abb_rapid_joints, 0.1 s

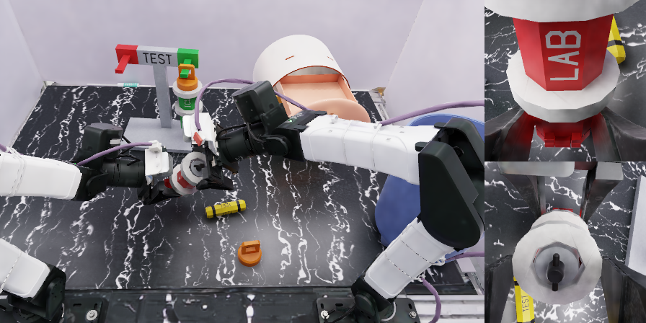R joints 45 85 59 -12 -36 -49, 241 39 168, 5 87 -50, 92 16 37, 72. L joints -20 79 27 17 50 50, 266 91 86, 24 -91 -35, -93 -10 -35, 46. Camera -254 -10 708, 69 -6 -72, -2 -100 6
T_ROB_R: MoveAbsJ [44.8,84.8,59.1,-11.8,-35.9,-48.7], vmax, fine, tool0;
T_ROB_R: g_MoveTo 71.8;
T_ROB_L: MoveAbsJ [-19.8,79.2,27.2,16.8,50.4,49.7], vmax, fine, tool0;
T_ROB_L: g_MoveTo 46.0;

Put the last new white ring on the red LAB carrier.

T_ROB_R: MoveAbsJ [44.7,84.6,57.9,-10.1,-36.0,-48.6], vmax, fine, tool0;
T_ROB_R: g_MoveTo 86.7;
T_ROB_L: g_MoveTo 0.0;
